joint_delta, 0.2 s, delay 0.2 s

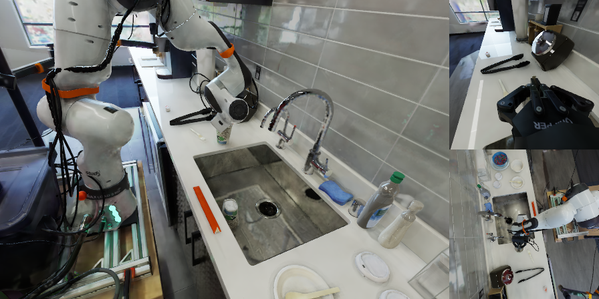R joints 47 16 -31 -135 103 123 38, 508 306 329, 21 85 -48, 97 -25 -3, 8. Camera 123 -592 803, 34 75 -57, 93 -37 6

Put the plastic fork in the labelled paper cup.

R501499501496525504475520
